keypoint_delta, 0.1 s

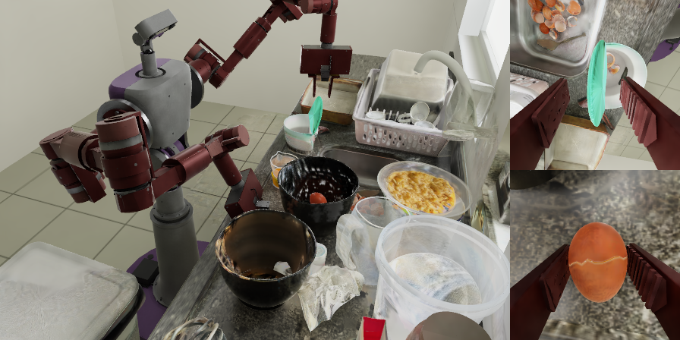R 24 801 873, 44 89 -9, -19 0 -98, 45. L 230 576 1313, -1 100 0, -100 -1 4, 44. Camera 975, 0 56 83, 100 0 0

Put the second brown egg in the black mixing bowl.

R500500500499500495501500505 L500500500495500500504500500
